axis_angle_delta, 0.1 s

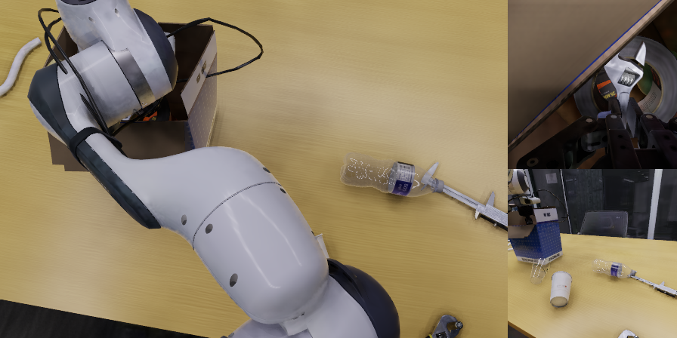R 582 513 164, 2 5 -100, 55 83 5, 14. Camera 219 216 989, 33 7 -94, 21 -98 0

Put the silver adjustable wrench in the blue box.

position: 0.2 0.8 -0.6; rotation: 0.87 0.14 0.48 1.8; gripper: 0.0
